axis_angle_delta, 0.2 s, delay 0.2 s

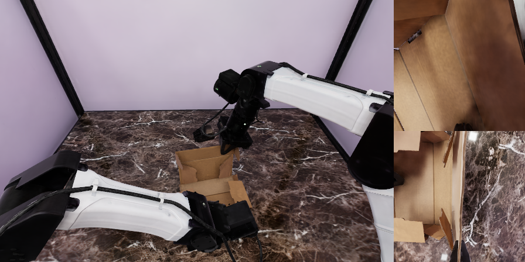R 330 -75 143, -2 29 -96, 98 20 4, 1. L 194 -36 15, 60 -12 -79, -77 18 -61, 0. Camera -87 1 580, 76 0 -65, 0 -100 -1

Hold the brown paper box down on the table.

right position: 0.6 0.6 0.0; rotation: -0.10 -0.92 -0.39 3.8; gripper: 3.0
left position: 0.2 0.0 -0.9; rotation: 0.69 0.70 -0.19 1.0
